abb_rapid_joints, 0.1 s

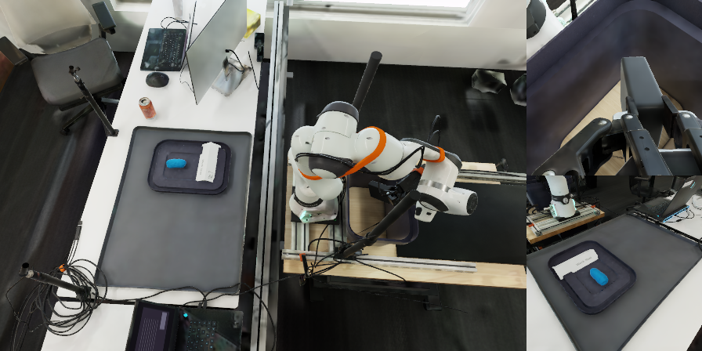R joints 37 16 128 -139 9 97 35, -313 9 261, 44 -46 -78, -74 -67 -2, 27. Camera 162 598 1485, 2 -45 -89, -100 -7 1
MoveAbsJ [37.4,15.9,127.5,-139.4,9.2,96.7,34.8], vmax, fine, tool0;
g_MoveTo 26.7;

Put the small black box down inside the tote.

MoveAbsJ [34.7,20.1,128.7,-149.0,11.5,107.1,39.7], vmax, fine, tool0;
g_MoveTo 0.2;
